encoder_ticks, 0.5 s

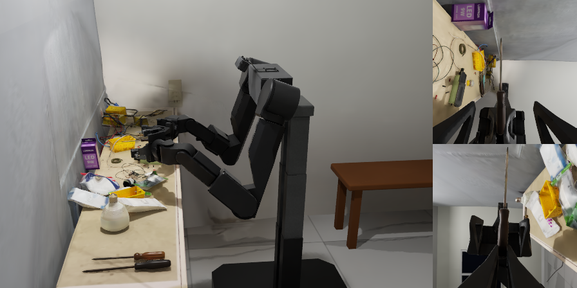R joints -18 7 17 -113 -104 -38 41, 536 15 173, 43 90 -1, 0 -1 -100, 10. L joints 20 -12 -10 111 110 41 -43, 568 45 177, 48 -88 -2, 5 0 100, 70. Torso joints 66. Base. Camera 483 1768 787, -9 -93 -34, -99 10 0
1845,2129,2244,757,861,1617,2516,10,2280,1913,1929,3309,3298,2510,1562,70,66,0,0,2048

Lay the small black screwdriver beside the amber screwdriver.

1845,2129,2244,757,861,1617,2516,0,2292,1929,1911,3288,3287,2506,1571,30,66,0,0,2048
